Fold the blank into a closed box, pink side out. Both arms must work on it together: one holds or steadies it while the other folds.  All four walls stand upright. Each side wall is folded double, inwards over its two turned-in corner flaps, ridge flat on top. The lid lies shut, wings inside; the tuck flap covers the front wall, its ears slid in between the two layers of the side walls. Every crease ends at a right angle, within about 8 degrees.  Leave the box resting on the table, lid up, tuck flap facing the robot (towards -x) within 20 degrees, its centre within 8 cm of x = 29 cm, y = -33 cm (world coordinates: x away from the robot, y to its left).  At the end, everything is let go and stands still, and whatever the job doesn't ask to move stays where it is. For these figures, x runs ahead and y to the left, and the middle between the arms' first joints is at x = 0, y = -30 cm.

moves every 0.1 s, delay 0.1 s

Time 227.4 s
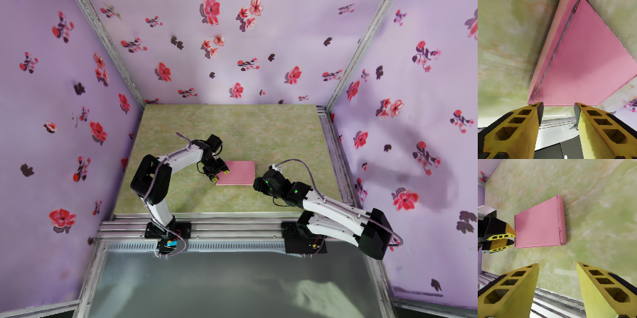C560 R529717340461577551588547496050 L483729354538592492584470545046

R509523476490491494500 L475477487524514498500
R507520479492492495500 L476475489527515498500
R506519480493493496500 L479475494527515497500
R505518480493493496500 L482476499525514497500
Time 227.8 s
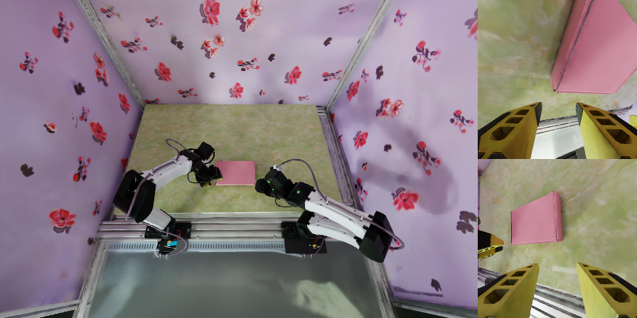C560 R530718338462579548589545497050 L474727345536593501589465530049

R504515483494494497500 L485478502523512498500
R502507489496496499500 L491481506518509498500
R500502495 L494481506516508498500
R499500498 L494481506515507497500
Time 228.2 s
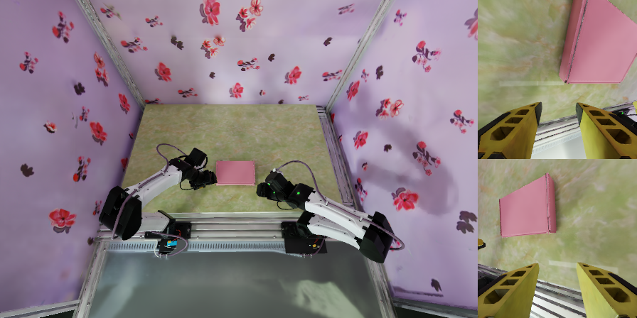C560 R532722334462583541591542499050 L469726342537592510591462517049

L494481505515507497500
L494481504515506497500
L495481505514506497500
L495482505514506497500
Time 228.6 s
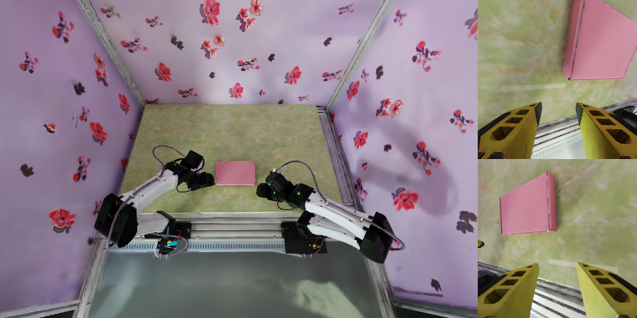C560 R532722334462583541591542499050 L466725341537592514592461511049

L495482505514506497500
L498482506512505497500
L500482508511504497500
L502483510510503497500
